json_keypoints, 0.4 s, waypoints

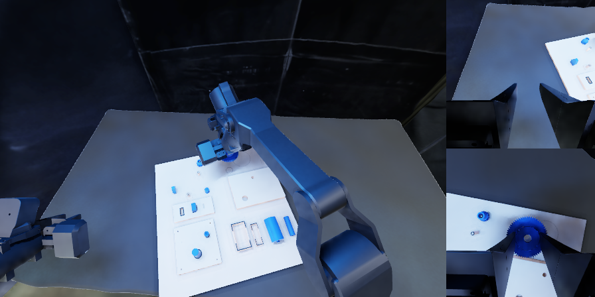R 498 5 85, 33 17 -93, 45 -89 0, 28. L 259 338 154, 67 2 -75, 4 -100 0, 31. Camera 173 -18 561, 57 7 -82, 6 -100 -4
{"right": {"points": [458.1, -15.3, 196.2, 487.1, 26.5, 84.8, 508.7, -16.9, 84.7]}, "left": {"points": [179.4, 335.7, 243.8, 260.4, 312.7, 154.5, 258.3, 364.2, 154.3]}}

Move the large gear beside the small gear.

{"right": {"points": [429.6, 44.1, 180.9, 461.2, 77.3, 69.6, 472.3, 60.7, 69.6]}, "left": {"points": [179.3, 335.6, 243.8, 260.4, 312.8, 154.5, 258.3, 364.4, 154.4]}}
